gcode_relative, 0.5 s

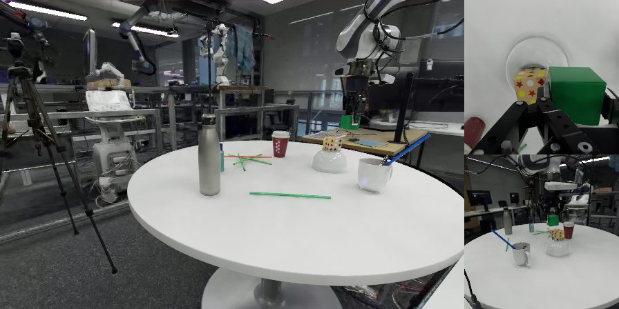R 578 -250 212, 3 -2 -100, -84 54 -3, 50. Camera 85 620 312, 81 -52 -26, -54 -84 1

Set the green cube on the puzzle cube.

G91 G1 X27.5 Y4.2 Z-8.2 A0.0 B0.1 C3.5 S10.6
